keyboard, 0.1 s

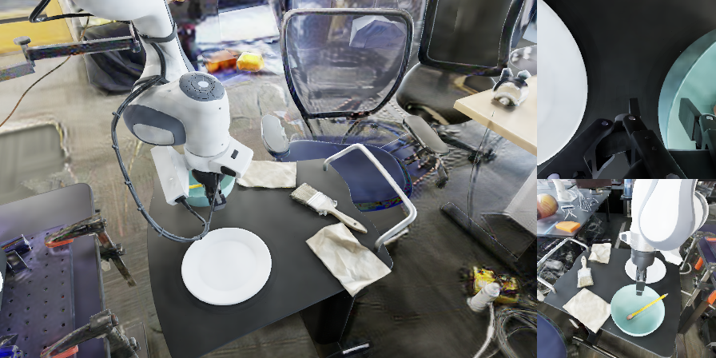R -136 604 569, -8 98 19, -41 -20 89, 40. Camera 654, 0 68 73, 100 0 0

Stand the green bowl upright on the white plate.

> x1
